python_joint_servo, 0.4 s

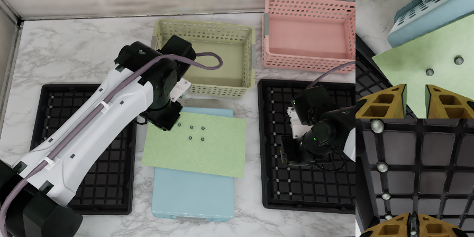R joints 12 92 56 -58 0 12, 243 -257 47, -7 -2 -100, -2 -100 2, 7. L joints -34 121 110 -79 -1 -1, 336 78 117, 0 1 -100, -56 -83 -1, 18. Camera 145 32 694, 32 0 -95, -3 -100 -1
right.servo_j([0.215, 1.614, 0.980, -1.010, -0.002, 0.210])
right.gripper.move(0.007)
left.servo_j([-0.587, 2.112, 1.922, -1.384, -0.017, -0.011])
left.gripper.move(0.018)

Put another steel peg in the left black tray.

right.servo_j([0.195, 1.604, 0.947, -0.921, -0.009, 0.239])
right.gripper.move(0.003)
left.servo_j([-0.611, 2.127, 1.915, -1.357, -0.010, 0.000])
